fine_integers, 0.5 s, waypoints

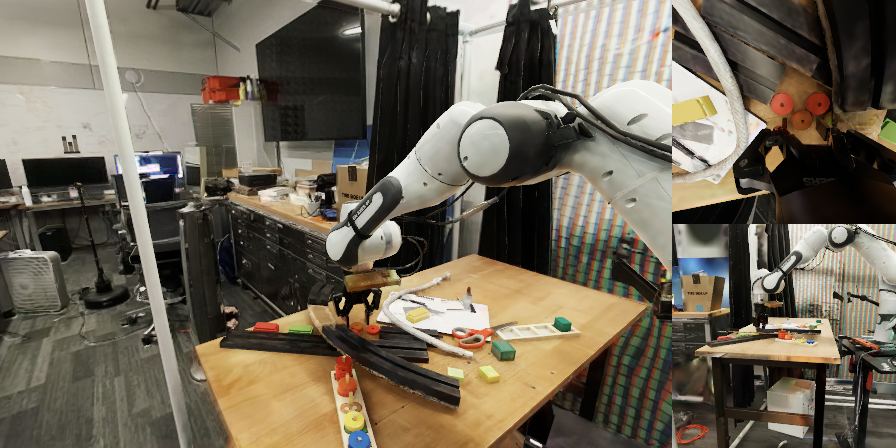R 677 -152 16, -1 0 -100, 47 88 -1, 51. Camera 130 459 508, 69 -68 -24, -70 -71 -2
67678,-15198,1649,-7601,-30345,58,5108

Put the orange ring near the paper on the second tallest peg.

67674,-15157,1522,-7766,-30431,88,5032
